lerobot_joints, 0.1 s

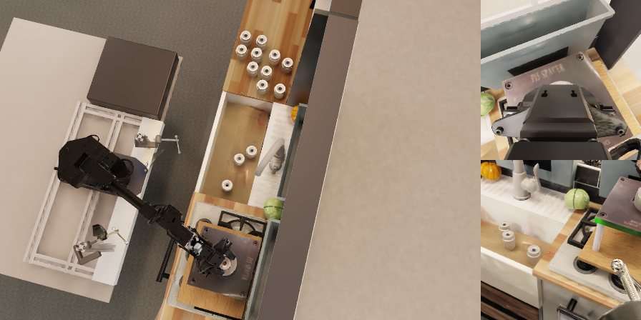R joints -24 3 15 2 35 0, 366 -152 179, 57 -23 -79, -40 -92 -2, 34. Camera 399 -114 1241, -5 20 -98, 97 24 0
{"j1.pos": -23.6, "j2.pos": 3.1, "j3.pos": 14.9, "j4.pos": 1.8, "j5.pos": 35.5, "j6.pos": -0.4, "grip.pos": 68}

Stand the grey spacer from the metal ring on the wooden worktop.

{"j1.pos": -23.1, "j2.pos": 0.4, "j3.pos": 11.0, "j4.pos": 1.7, "j5.pos": 39.9, "j6.pos": -0.8, "grip.pos": 0}
